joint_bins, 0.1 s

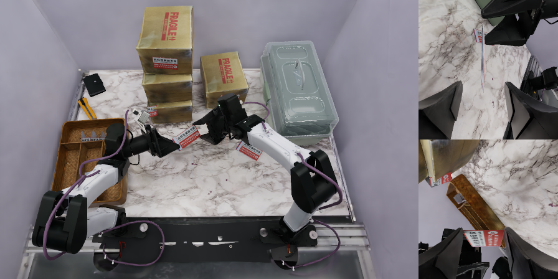R joints 36 98 73 -21 -12 85, 334 25 156, 41 58 -71, -53 -48 -70, 52. L joints -9 69 24 31 51 -35, 270 122 159, 49 -85 -16, -54 -45 71, 54. Camera -133 -19 982, 46 1 -89, 4 -100 1

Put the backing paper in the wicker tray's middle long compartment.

128 128 128 128 128 128 141 128 128 128 128 128 128 43
